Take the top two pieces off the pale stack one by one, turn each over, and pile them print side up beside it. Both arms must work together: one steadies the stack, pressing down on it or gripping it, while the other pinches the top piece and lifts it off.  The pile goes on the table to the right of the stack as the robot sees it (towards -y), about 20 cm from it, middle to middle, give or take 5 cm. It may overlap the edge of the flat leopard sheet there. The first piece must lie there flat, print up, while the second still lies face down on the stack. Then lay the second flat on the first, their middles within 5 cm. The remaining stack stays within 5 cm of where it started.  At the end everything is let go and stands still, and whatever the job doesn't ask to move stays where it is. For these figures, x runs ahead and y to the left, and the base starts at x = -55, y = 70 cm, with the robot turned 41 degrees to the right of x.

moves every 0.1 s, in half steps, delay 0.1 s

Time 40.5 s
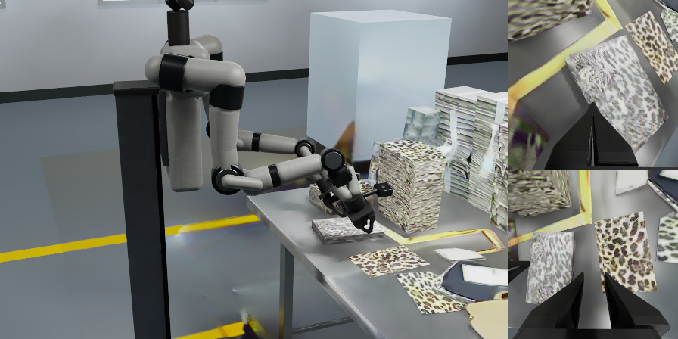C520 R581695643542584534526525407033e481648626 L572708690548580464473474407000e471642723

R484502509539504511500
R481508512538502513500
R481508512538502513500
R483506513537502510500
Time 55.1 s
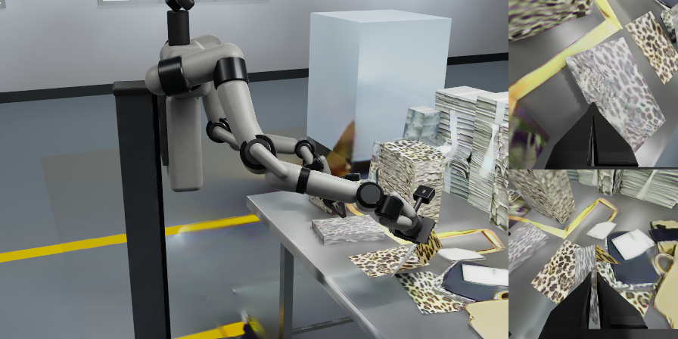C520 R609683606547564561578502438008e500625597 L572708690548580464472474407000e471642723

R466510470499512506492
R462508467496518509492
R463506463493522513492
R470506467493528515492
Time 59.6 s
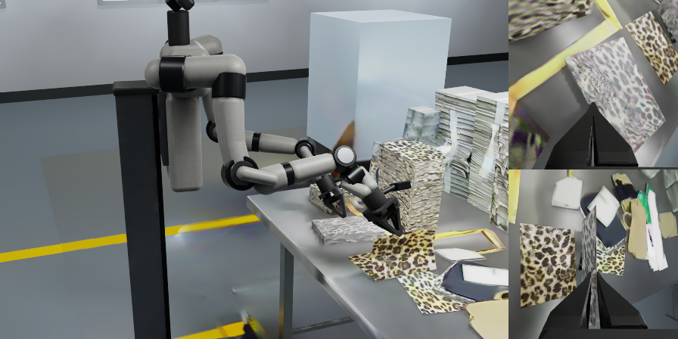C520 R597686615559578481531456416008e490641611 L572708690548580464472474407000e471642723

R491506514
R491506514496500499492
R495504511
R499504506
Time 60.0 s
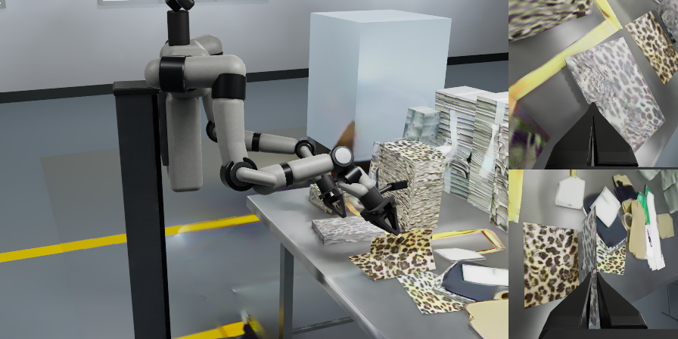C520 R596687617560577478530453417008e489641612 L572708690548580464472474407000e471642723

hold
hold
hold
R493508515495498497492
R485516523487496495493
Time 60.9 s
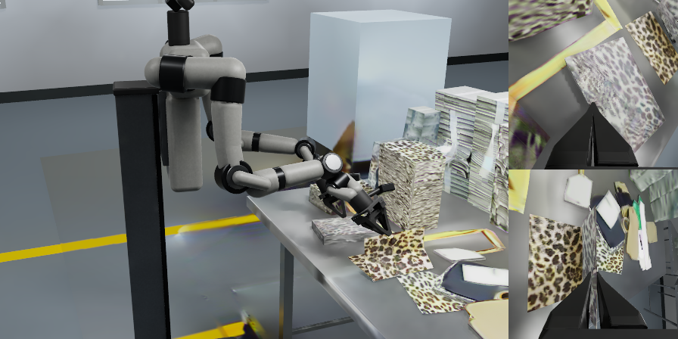C520 R591693625565569469530439427008e485645617 L572708690548580464472474407000e471642723

R491518521483498492492
R492520529485496493493
R493516521491498496493e484512535
R493514513491500496493e483512539
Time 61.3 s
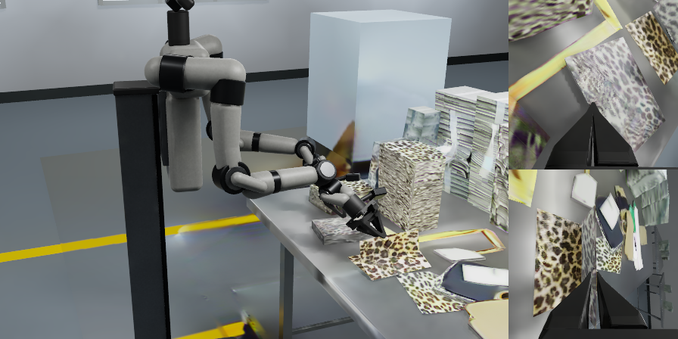C520 R590695628569561461527428436008e484646622 L572708690548580464472474407000e471642723

R493516521495498497493
R494518511492500498493
R496512507490500498493
R497510512493500496493e487506538
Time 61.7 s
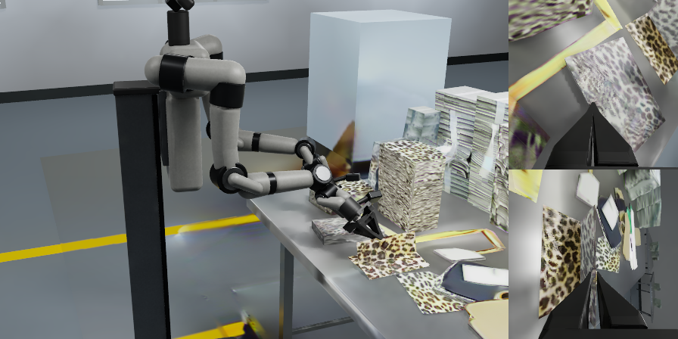C520 R588698630570558458526425440008e482648628 L572708690548580464472474407000e471642723

R499506512493500494492e486508544
R495514513
R495514503
R501504494
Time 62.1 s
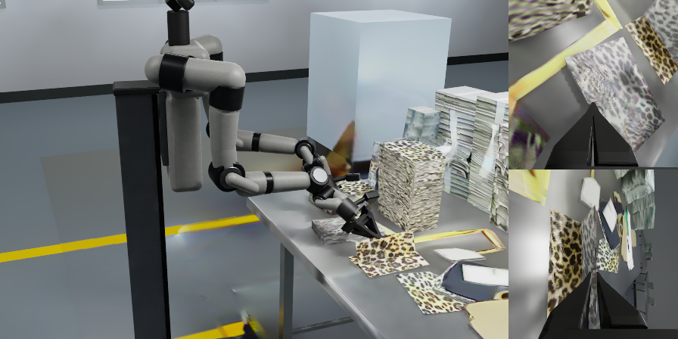C520 R588699633571555456524422442008e480649633 L572708690548580464472474407000e471642723

R501502496
hold
R501502496
R501500496
hold
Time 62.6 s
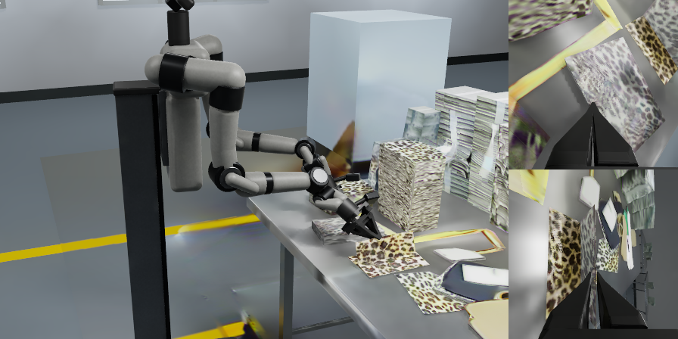C520 R588699633572554456524422442008e480649633 L572708690548580464472474407000e471642723

hold
hold
R500502500500500500527
R500502500500500500527
R498500500500500502521
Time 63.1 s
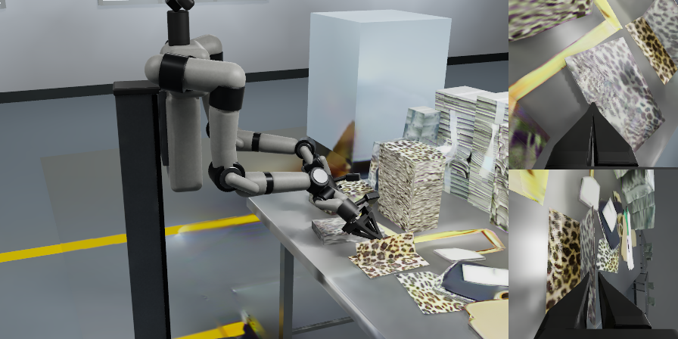C520 R588699633572555456524422442030e480649633 L572708690548580464472474407000e471642723

hold
hold
hold
hold
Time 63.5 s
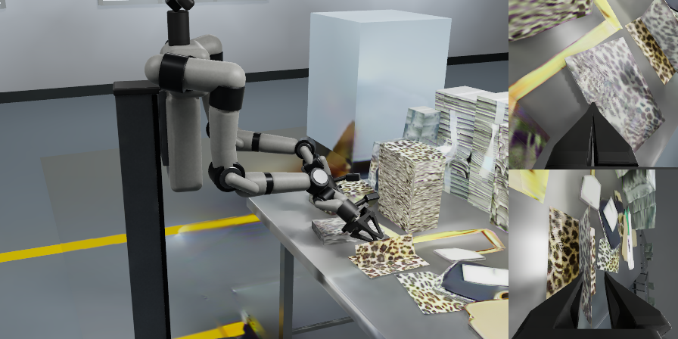C520 R588699633571555457525422442033e480649633 L572708690548580464472474407000e472642723

R495498511507500504500 L504496499
R490496525515500505500 L511490498
R486494538525500510500 L511480498
R479498549532500513500 L509468496
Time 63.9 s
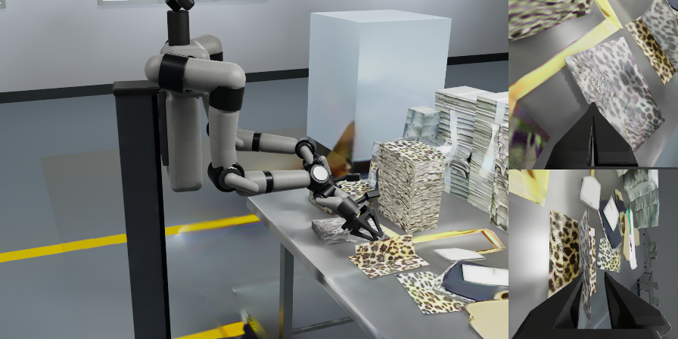C520 R587698635569561461526428436033e479649633 L572707690546581464473474407000e472642723

R482490543534500514500e488504510 L511450498
R486484534534502514500e494502507 L512440501
R491474523534504514500 L515432505499500494500
R498464518534506514500 L514434509
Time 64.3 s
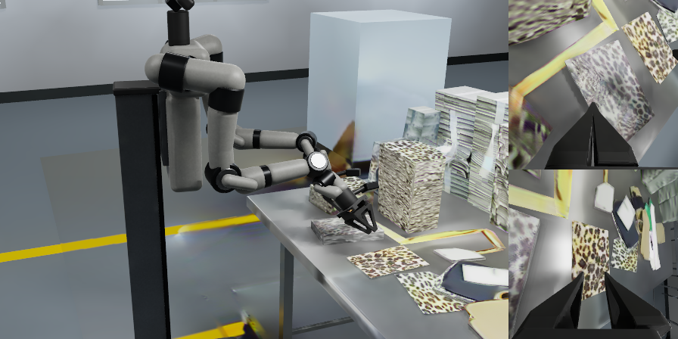C520 R584695642562575476532448421033e479649633 L571700690545582464472474408000e471642724

R502448509534506512500 L511438515
R509430496533506509500 L512438519
R510434490523504505500 L514446520
R507452495516502503500 L513458515
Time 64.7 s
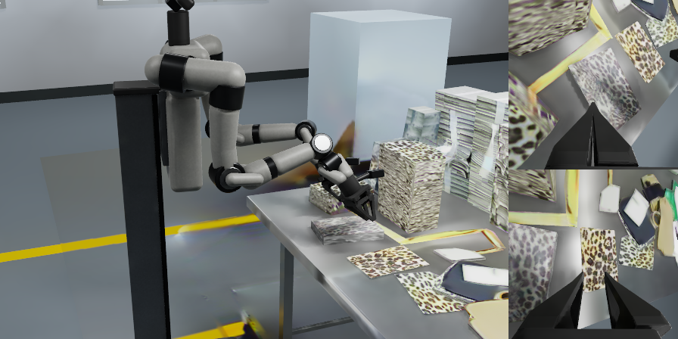C520 R584684643555583490532468411033e481648630 L570693692545582463472474408000e470642726

R502470498512502503500 L514466511
R502478498510500502500 L516468510
R505478497508500502500 L514470509
R505478497506500501500 L515468507
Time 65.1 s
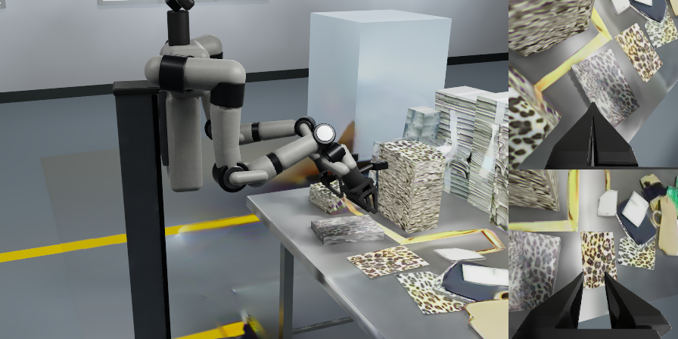C520 R584680642553585495532475409033e484647628 L569691693544582463472474408000e470642727

R502480498506502501500 L517470508
R502480500508502502500 L517472508
R504480501508500502500 L515470507
R504484499 L515472507
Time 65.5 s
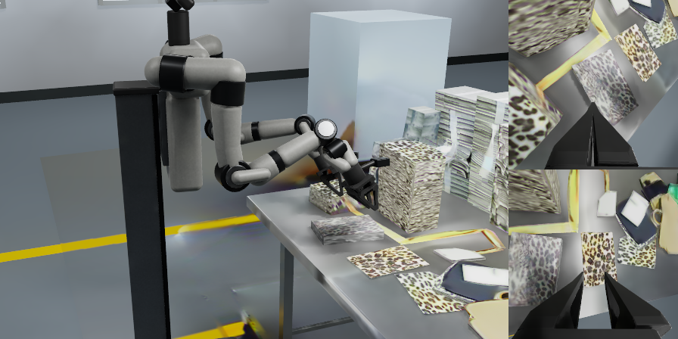C520 R584678642552585498531479407033e485646626 L569690694544582463472474408000e470642727

R504490501 L517476506
L516478503
L516478503
L516478503
L518478504
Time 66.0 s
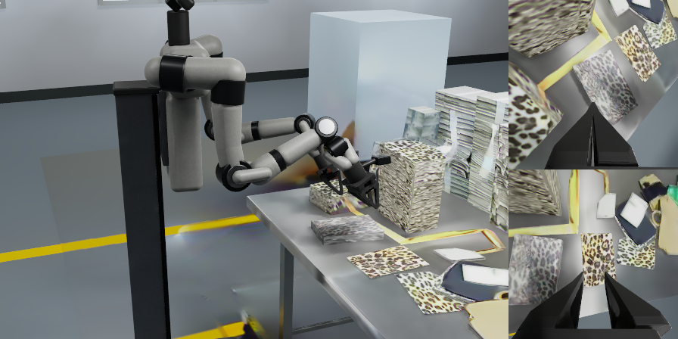C520 R584677642552585498531479407033e486646626 L569689694545582463472474408000e470642727

L512482501
L510486502
L506492501
L504496501
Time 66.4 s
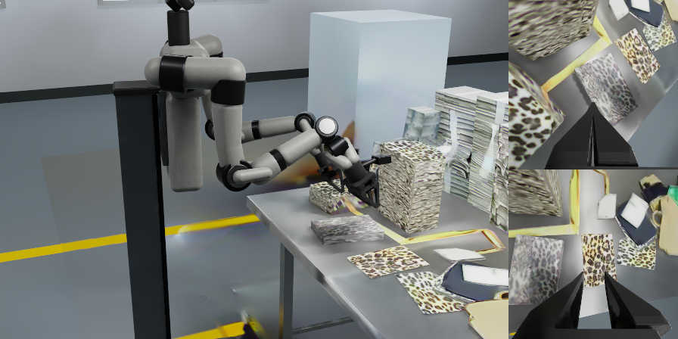C520 R585676642552585499531479407033e486646626 L570687695546581464472474407000e470642727

hold
hold
hold
hold
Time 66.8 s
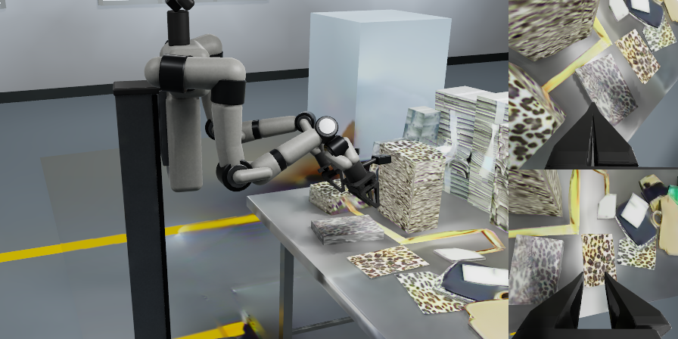C520 R585676642552585499531479407033e486646626 L570687695546581464472474407000e470642727

hold
hold
hold
hold
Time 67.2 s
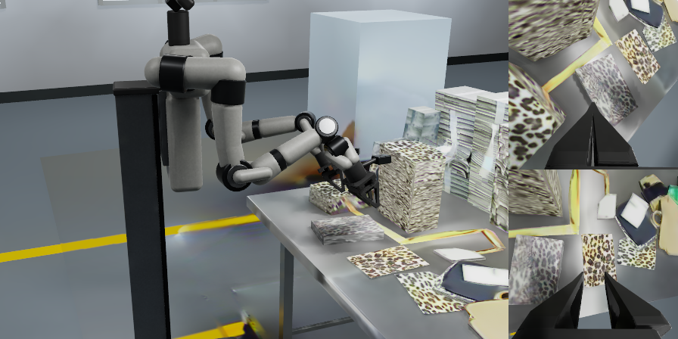C520 R585676642552585499531479407033e486646626 L570687695546581464472475407000e470642727

hold
hold
hold
hold
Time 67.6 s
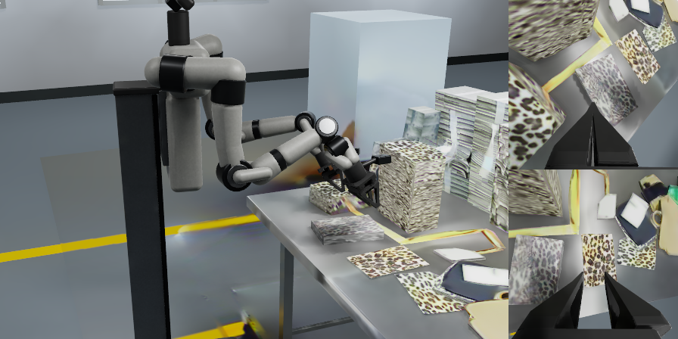C520 R585676642552585499531479407033e486646626 L570687695546581464472475407000e470642727

done
